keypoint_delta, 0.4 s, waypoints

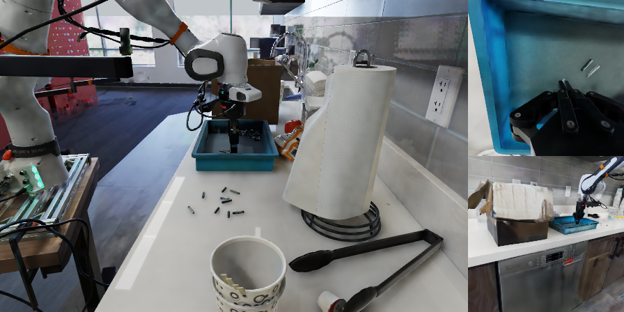R -1 349 872, 2 100 1, -6 0 100, 5. Camera 380, 0 39 92, 100 0 0

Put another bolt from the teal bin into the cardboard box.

R486375609514500519514498509
